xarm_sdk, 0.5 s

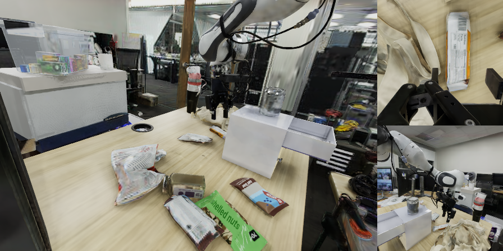R 564 -353 73, -19 12 -97, 52 85 0, 64. Camera 367 389 334, 38 -84 -39, -88 -45 10
arm.set_servo_cartesian([564.4, -352.6, 73.4, -179.9, -13.1, 148.6])
arm.set_gripper_position(616)

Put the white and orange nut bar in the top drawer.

arm.set_servo_cartesian([566.8, -350.1, 71.5, -180.1, -13.2, 148.6])
arm.set_gripper_position(607)
